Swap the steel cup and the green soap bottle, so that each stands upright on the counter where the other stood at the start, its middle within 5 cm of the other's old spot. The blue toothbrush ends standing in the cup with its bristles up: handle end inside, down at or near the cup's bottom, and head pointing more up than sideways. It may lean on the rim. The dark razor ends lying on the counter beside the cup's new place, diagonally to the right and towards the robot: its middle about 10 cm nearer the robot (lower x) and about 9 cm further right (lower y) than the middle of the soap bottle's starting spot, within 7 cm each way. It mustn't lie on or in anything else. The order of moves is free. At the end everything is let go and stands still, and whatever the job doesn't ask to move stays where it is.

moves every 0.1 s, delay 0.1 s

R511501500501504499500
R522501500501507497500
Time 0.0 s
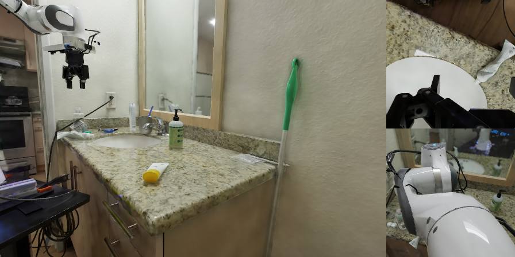C509 R366493482498600497410500544088e320409375

R536502501502512495500
R547503501503516493500
R546504502503516493500
R547504502503516493492
R548503502503517492492
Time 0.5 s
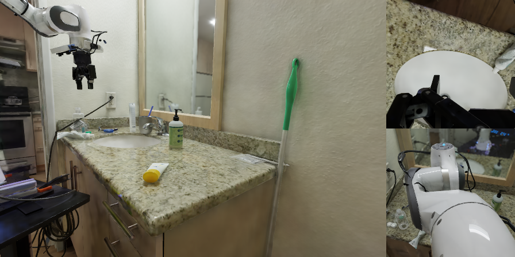C509 R380494482504600501418503557088e320408377

R546502502502517492492
R548502503502518492500
R550501503503518492500
R547500504503517492500
R549500504503517492494
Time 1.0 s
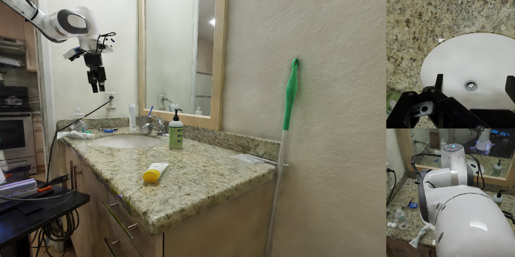C509 R396496482513599503433507574080e320407383

R551500504503518492495
R547499504502517493495
R549500504502517492500
R551500504502518492500
R546500505503517492500
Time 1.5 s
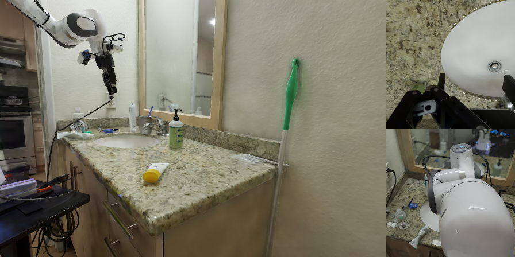C509 R412497482522597503450509586075e323405389

R548500504503517492494
R550500505503518492494
R546499504502517493494
R548499505502517492500
R551499506503518492500
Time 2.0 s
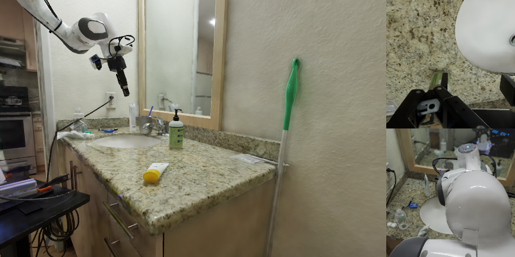C509 R428498481531595501470509595069e329404397

R547499506503516492500
R549500506503517492493
R551500506503517492493
R548500506503516492494
R550500506503517492500
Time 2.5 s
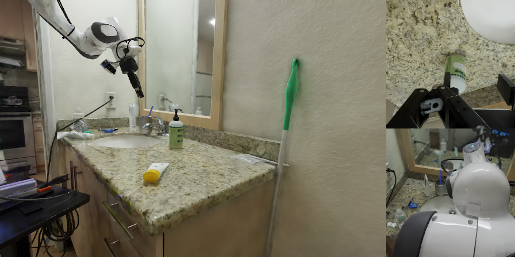C509 R444499481539592498491506599062e336405404

R552500506503517492500
R550500506503517492500
R549502506503515492494
R545504506503513493494
R540504505502511494494
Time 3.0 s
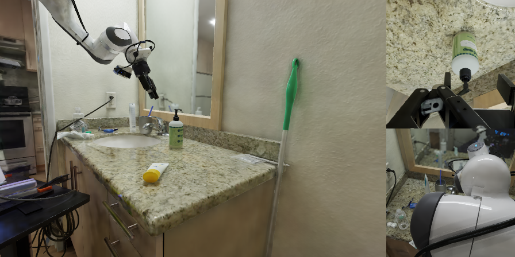C509 R460500482545589492511503599057e345406412

R535503504502509495500
R530501503502507495500
R522499503501505496500
R518500502501504497500
R515501502501503497500
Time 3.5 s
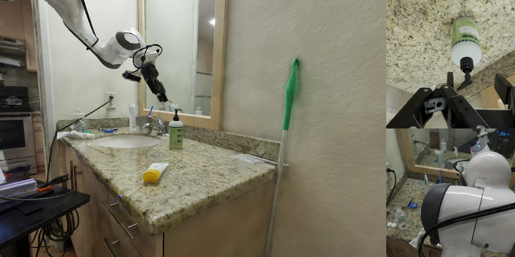C509 R468503482547588490519501598057e351408416

R514502501500502497500
R514503500500502497500
R514504500501502497500
R515504501501502497500
R513502501501501497500
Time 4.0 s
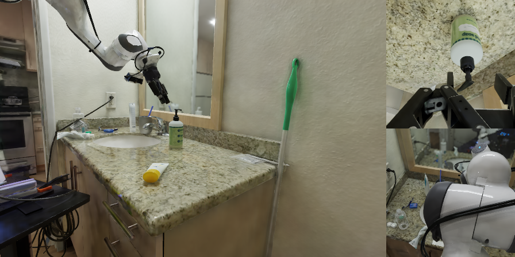C509 R470505482547588490520501598057e353409417

R511500501
R509497502
R508496502
R508495501
R506497501
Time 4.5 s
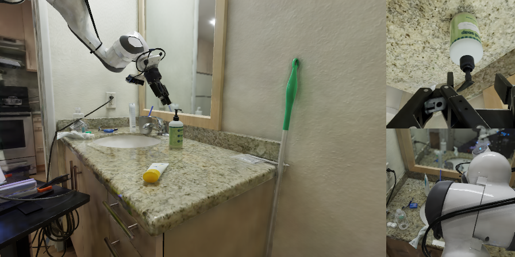C509 R472505482548587490520500598057e354410418

R505499501
R502500500
R501501500
hold
hold
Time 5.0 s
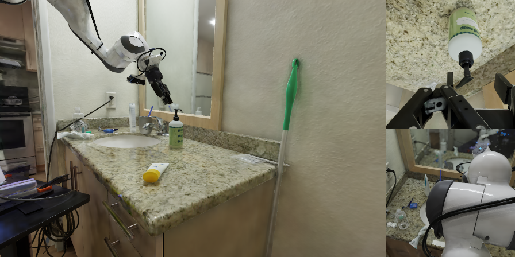C509 R473505482549587490521500598057e355410419

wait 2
R503506498
R507513496
R512523494
R515529493
R512526495
R511523497
R509518499
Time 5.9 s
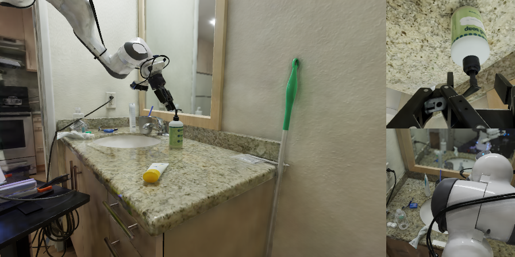C509 R478514480549587490521500598057e359412421

R509514499
R508512499
R506508499
R506507500
R505507500
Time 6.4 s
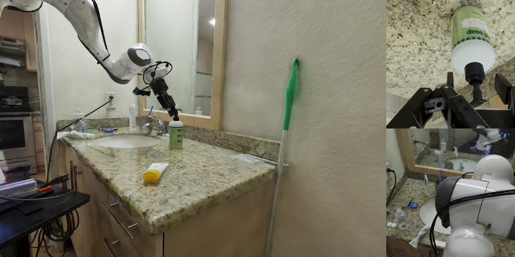C509 R480519479549587490521500598057e362414423

R505507500
R506508499
R505507499
R504505499
R503502500
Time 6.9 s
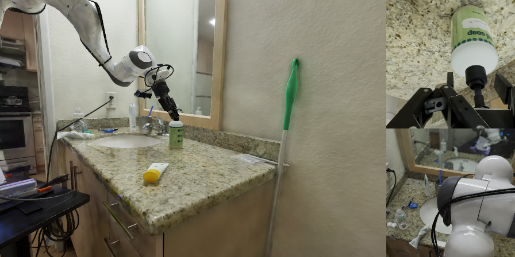C509 R482521479549587490521500598057e364415423

hold
hold
hold
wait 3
R500501500500501500460
R500501500500501500460
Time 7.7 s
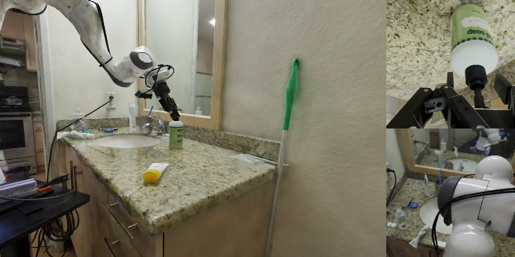C509 R482521479549587490521500598057e364415424

R500500500500500500460
R500500500499500501460
R499500500499500501474
R499500500499500501474
R499500499499500501474
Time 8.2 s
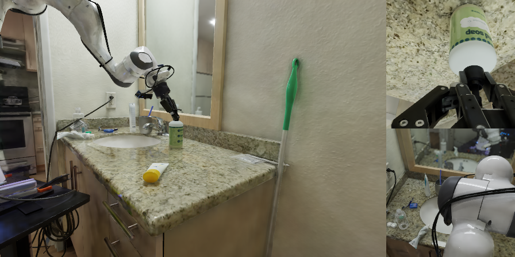C509 R482521479549587490521500598027e364415424

hold
hold
hold
hold
R499490502500498500490
R499479505
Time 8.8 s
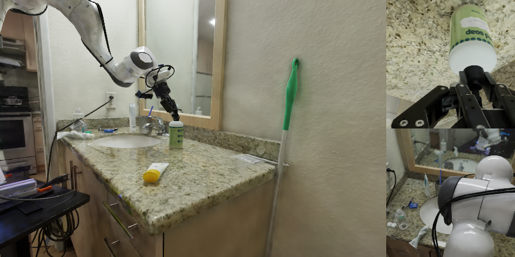C509 R483521479549587489521501598027e364416424

R500472516501491500490
R500467526501485500490
R499471533501479500490
R499477536502477500490
R501484536502476500490
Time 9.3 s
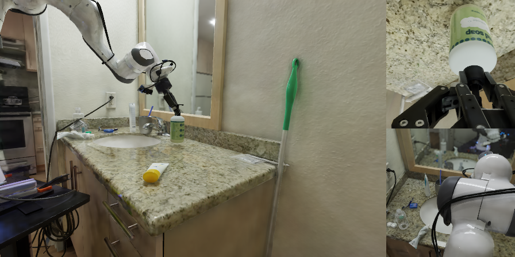C509 R483515488549587496503503600027e364416424

R503489536503475500490
R505493538503475499490
R508496540503475499490
R509501540503476499490
R510503538503478499490
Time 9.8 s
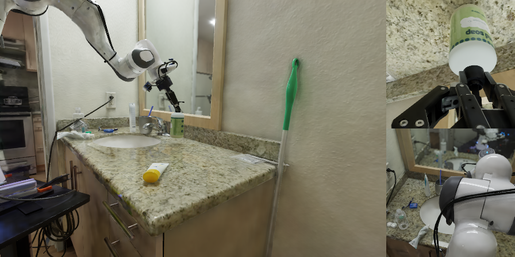C509 R483513501547588512471503596027e367417425

R510502528504485499490
R509505522504489498490
R508506517504492498490
R506506515503493498490
R505503512503494499490
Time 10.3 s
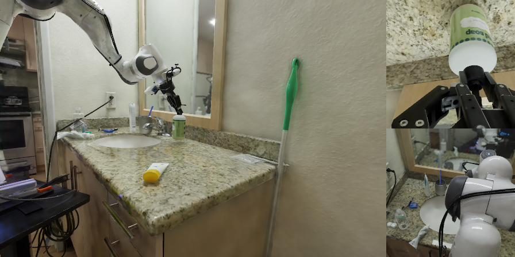C509 R485518508544588519457502590027e372421426

R504501510504496499490
R505501507504498499490
R504501506504499498490
R504502505504499498490
R504503505504499498490
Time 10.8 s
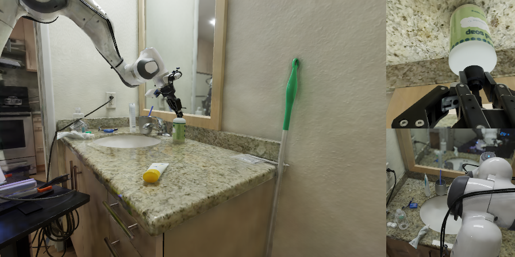C509 R485521510543588520454502589027e374422427

R504501504503499498490
R503500503503499499490
R503500502
R503500502
R503500502
R503500502
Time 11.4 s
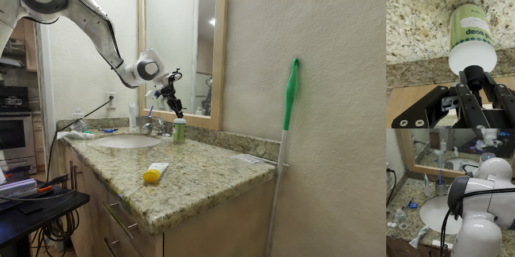C509 R485521510543587521454501589027e374423427

R502500502
hold
hold
R498500501
R498500501
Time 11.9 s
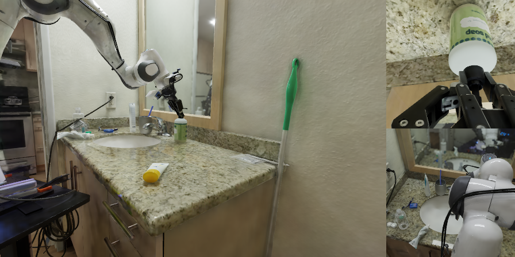C509 R486521510544587523453500588027e375423427

R498500500
R498500500
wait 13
R499500499499500500526
R499500499499500500526
R499500499499500500526
R499500499499500500519
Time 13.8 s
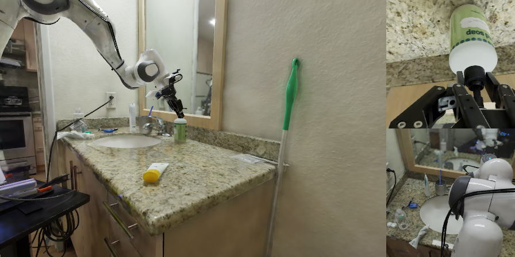C509 R486522511544587524453500588045e375423427

R501497500500500499507
R501496500
R501496500
R501496500
R501497500
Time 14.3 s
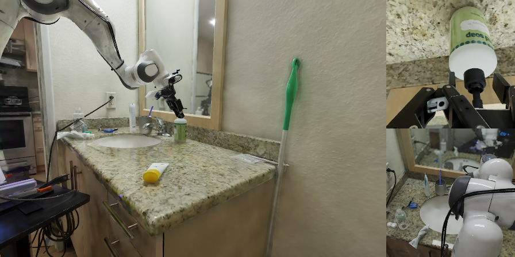C509 R486522511544587524453500588052e375423427

hold
hold
hold
R495490496
R490480493
R475464494499497501500
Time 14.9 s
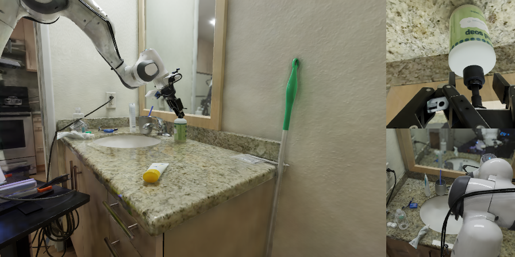C509 R485520511544586524453500588052e372421426

R461452496499493502500
R452459505498487503500
R448470512498483504500
R456485513498483504500
R461497518498481505493
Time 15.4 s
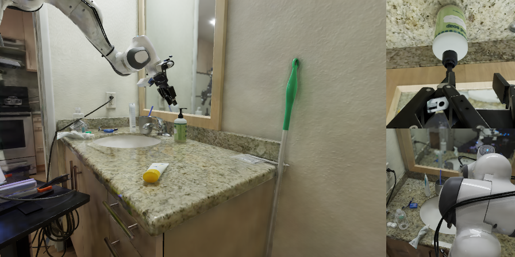C509 R471505515540587530441500580052e364415422

R464503522498479505493
R472504520499482505493
R472503523499481505500
R470502525499480505500
R475501522499483504500
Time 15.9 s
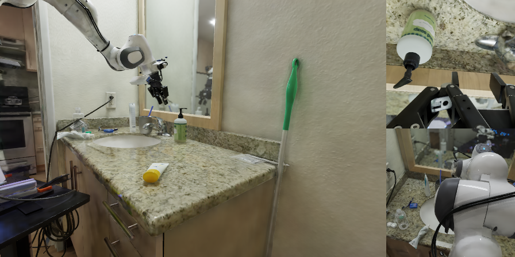C509 R459506523529589536423499564045e361413421

R474500526499481504500
R472499529500479505500
R478499526500482505500
R478498530501481505493
R476500533501479505493
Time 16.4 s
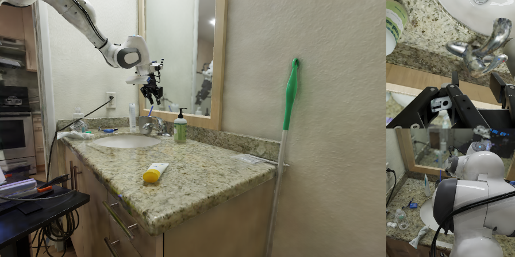C509 R447507531518590539410499544045e361413422

R481501531501482506493
R479501534501481506500
R478501537502479507500
R482500533502482506500
R479500536502481507495
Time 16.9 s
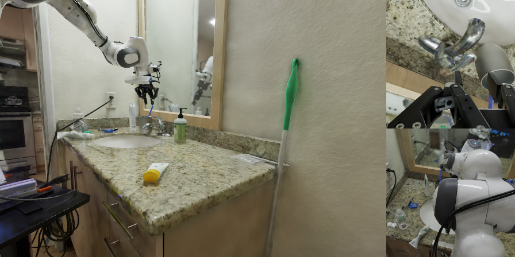C509 R436508540506592540402497522038e362415424

R477500537502480507495
R480499534502482507495
R481499535503483506500
R483500533503484506500
R484501531503486506500
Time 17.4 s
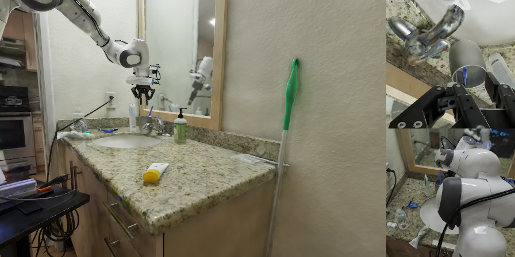C509 R427508548494592539400493501033e366418427

R487501529502488506500
R491500524502490505500
R495500521502492504500
R498501519502494504500
R499502517502495503500
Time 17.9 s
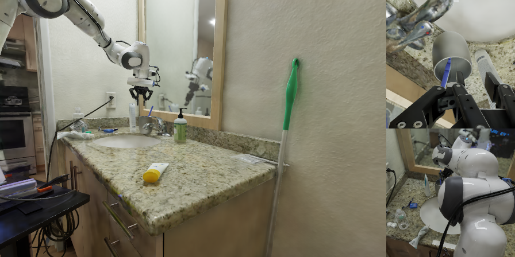C509 R422510554487592538401490490033e369420430

R499503516502495503500
R499503516502495503500
R499503516501495503500
R501502514501496503500
R503500512501497502500
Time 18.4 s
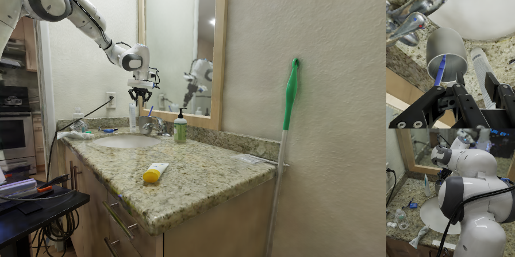C509 R419511556485591538402489486033e370422431

R505499510501498502500
R506499508501498502500
R506498508
R506498508
R506498508
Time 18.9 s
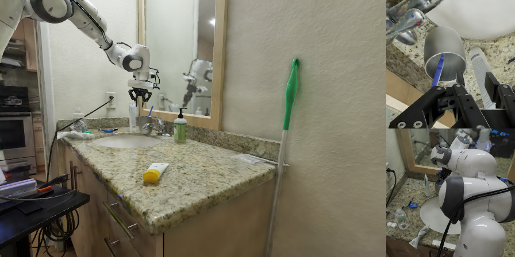C509 R419512557484591537402489485033e371423432

R505498506
R504499504
R502499501
R500498498
R499498497
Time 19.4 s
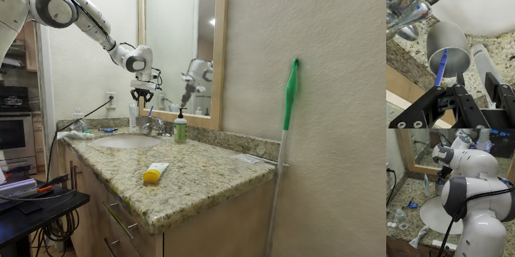C509 R421512560482591538402487484033e374425433

R499498497
R499499497
R499500497
R499500497
R499500497
R499500497
R499500497
R499500497
R499500497
R499499497
R499499498
R500499498
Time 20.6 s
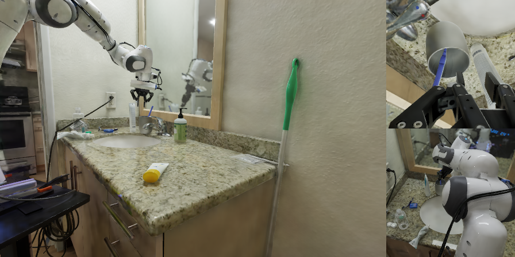C509 R420511559482591538402487484033e374425433

hold
hold
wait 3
R498509505
R496518509
R493531515
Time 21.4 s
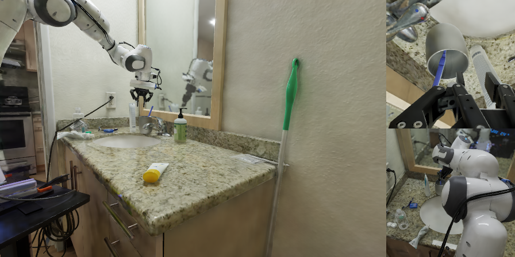C509 R420512558482591537402487484033e373425433

R492538521
R494537523
R495535524
R497530522
R499525521
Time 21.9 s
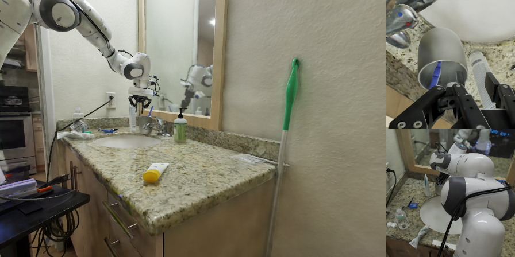C509 R417523561482591537402488483033e375428436

R499521520
R501516518
R501514518
R501514517
R501515518
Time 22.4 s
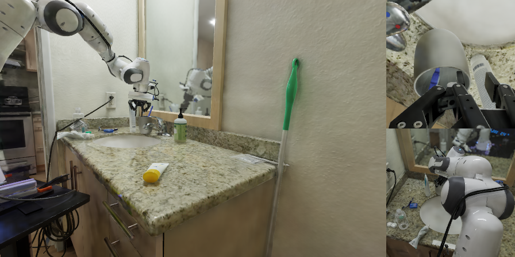C509 R416528563482591537402488483033e376430438

R501516519
R501516519
R501515518
R501512517
R502509516
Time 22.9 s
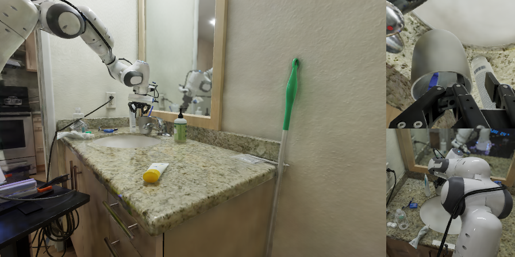C509 R415531564482591537402488482033e377431439

R503507515
R503506514
R502506514
R502506514
R502506513
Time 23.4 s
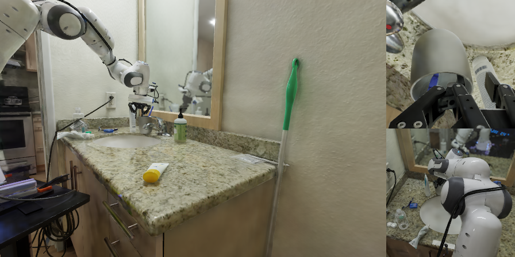C509 R415531565482591537402488483033e377432440

R502505510
R502503506
R501500502
R501498499
R500497498
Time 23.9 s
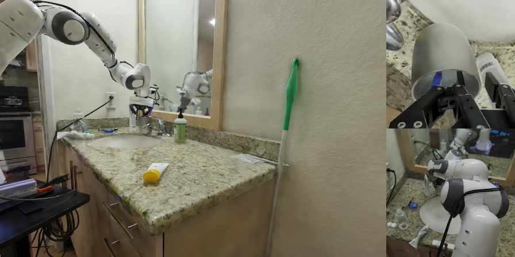C509 R416533569482591538402487484033e378435442

R499497497
R498498497
R498498497
R498498497
R498498497
R498498497
R498498497
R498499497
R498499496
R498500496
R498501497
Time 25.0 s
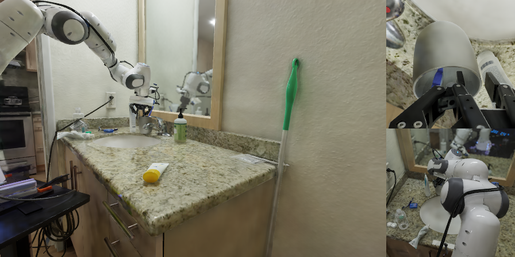C509 R416533569483591538402488484033e378435442

R499501497
hold
hold
hold
hold
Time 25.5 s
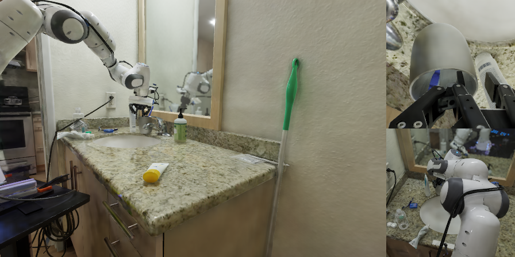C509 R415533568482591538402488484033e378434442

R502499500501500500467
R501499500501500500467
R500499500501500500467
R499500501501500500482
R499500501501500500493
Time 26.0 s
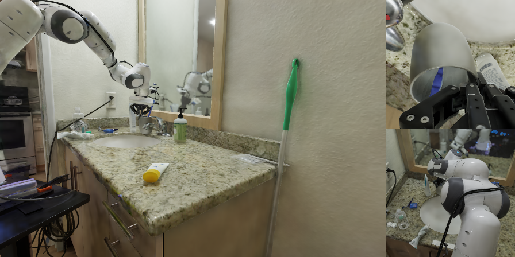C509 R416533568483591538402488484007e378434442

R499500502501500500494
R499500502501500500494
R499500502
R499500502
hold
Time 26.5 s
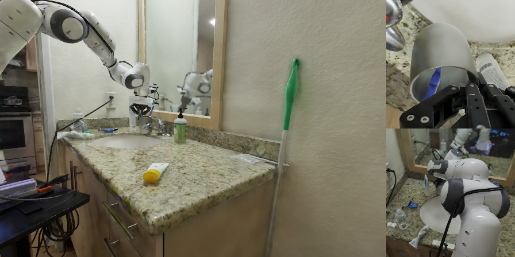C509 R416533568483591538402488485007e378434441

hold
R499488499
R498476498
R492459485500503501494
R485444473499506501494
R476439455498509501494
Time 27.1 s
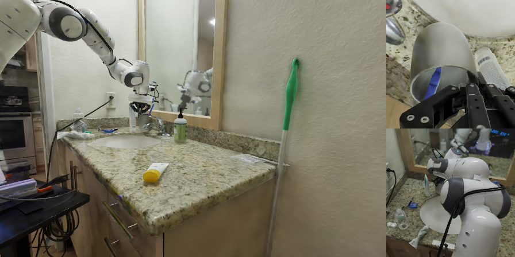C509 R415526567483590541402488486007e374429438

R469439442497512500494
R475458450497509499494
R474462446497511499494
R474462445498512499494
R475457441499514499494
